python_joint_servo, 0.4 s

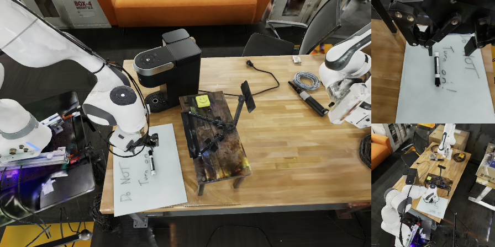R joints -14 14 -19 -136 7 150 62, 423 -281 143, 0 0 -100, -98 21 0, 70. Camera 423 -711 952, 22 50 -84, 92 -40 0
arm.servo_j([-0.247, 0.244, -0.327, -2.378, 0.130, 2.617, 1.091])
arm.gripper.move(0.070)

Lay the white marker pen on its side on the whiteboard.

finish()
